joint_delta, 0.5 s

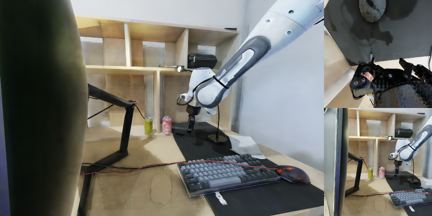R joints -15 39 26 -101 -42 153 -31, 731 114 112, 36 -1 -93, -86 38 -34, 90. Camera 126 382 338, 97 -16 -16, -16 -99 0

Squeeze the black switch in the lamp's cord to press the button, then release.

R500503500504500500500499
